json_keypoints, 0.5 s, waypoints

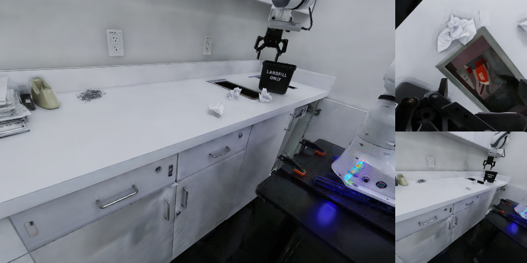R 530 -201 198, 3 -3 -100, 71 70 0, 88. Camera 28 756 327, 60 -63 -49, -67 -73 10
{"arm": {"points": [526.3, -198.2, 318.1, 491.4, -239.0, 198.0, 568.0, -163.5, 198.3]}}

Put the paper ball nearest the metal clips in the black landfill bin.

{"arm": {"points": [503.2, 25.5, 283.2, 470.7, -17.8, 163.2, 539.5, 65.5, 163.2]}}
